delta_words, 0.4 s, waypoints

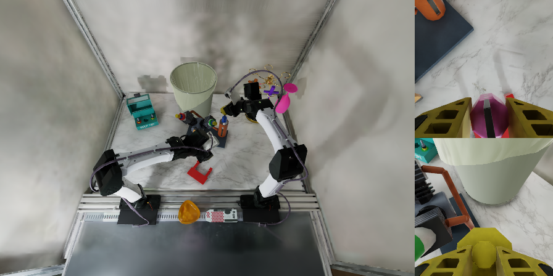R 117 690 595, -55 66 51, 67 -1 74, 17. L 25 793 388, 51 80 33, 54 0 -84, 27. Camera 952, 2 86 51, 100 -2 0

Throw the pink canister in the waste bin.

R down 8 near 2 tipaway 0 close 17 L left 40 up 60 away 10 tipaway 6 ccw 6 tipright 6 close 27
